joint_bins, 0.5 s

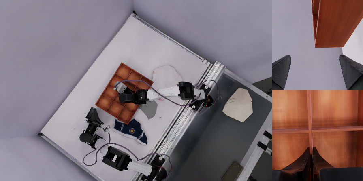R joints 40 127 107 -32 29 26, 460 -3 96, 72 -2 -70, 5 -100 7, 4. L joints 7 140 85 56 86 89, 550 206 116, 20 -98 0, 0 0 -100, 84. Camera 263 128 1394, 10 -15 -98, -82 -57 0

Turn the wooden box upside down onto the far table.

129 128 128 127 129 128 0 128 130 132 125 130 134 255
